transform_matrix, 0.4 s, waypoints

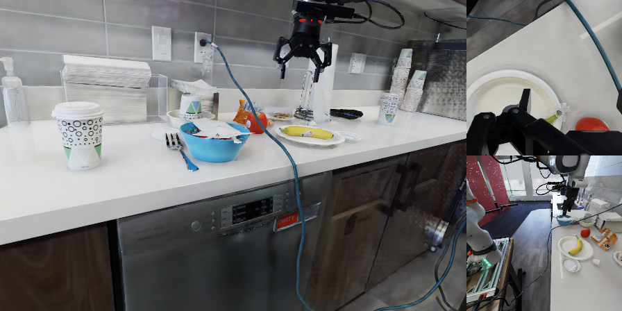R 586 30 193, -7 9 -99, 76 65 1, 89. Camera 254 735 247, 56 -75 -35, -78 -62 9
matrix: -0.644 0.762 -0.065 0.586 0.757 0.648 0.092 0.030 0.112 0.010 -0.994 0.193; gripper: 0.089

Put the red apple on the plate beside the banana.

matrix: -0.197 0.980 -0.004 0.722 0.979 0.197 0.050 -0.028 0.050 0.006 -0.999 0.150
